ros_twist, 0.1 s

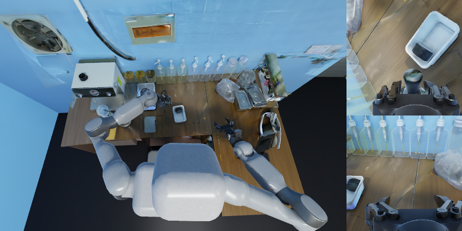R 416 -340 213, 79 21 -58, 25 -97 0, 89. L 584 38 158, 32 -42 -85, -69 51 -51, 48. Camera 44 -6 1276, 35 1 -94, 1 -100 0

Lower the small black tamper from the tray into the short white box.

right_twist: {linear: {x: 0.000, y: 0.000, z: 0.000}, angular: {x: 0.00, y: 0.00, z: 0.00}}
right_gripper: {position: 0.089}
left_twist: {linear: {x: -0.143, y: -0.133, z: -0.070}, angular: {x: 1.12, y: -0.52, z: -0.76}}
left_gripper: {position: 0.003}
